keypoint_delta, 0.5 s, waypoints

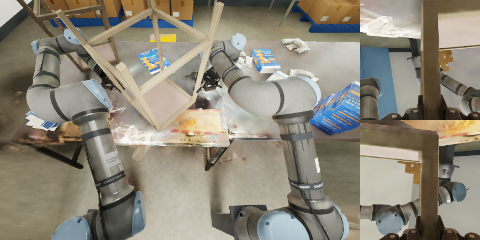R 94 588 544, -70 12 -70, 71 10 -70, 21. L -303 589 545, 72 23 -66, 70 -17 70, 21. Camera 1428, 1 86 52, 100 -1 0

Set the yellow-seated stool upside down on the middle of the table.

R486523500516492485485488515 L490508499483502484513493513
